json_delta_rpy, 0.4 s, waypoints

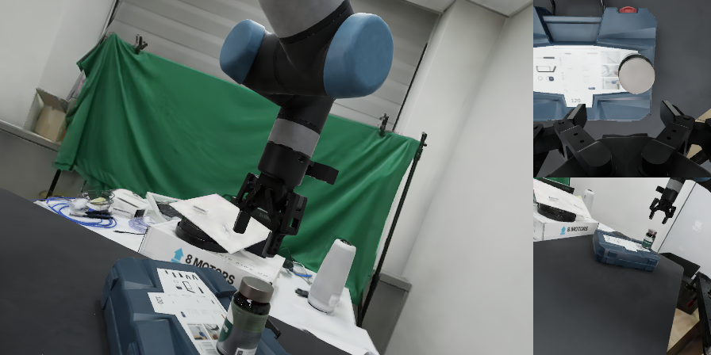R 559 -290 270, 0 1 -100, -66 -75 -1, 85. Camera 70 -377 385, 98 21 -3, 20 -91 36

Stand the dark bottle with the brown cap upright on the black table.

{"arm": {"position": {"x": 6.7, "y": -35.5, "z": -69.0}, "rotation": {"roll": -0.2, "pitch": -0.2, "yaw": 0.0}}}
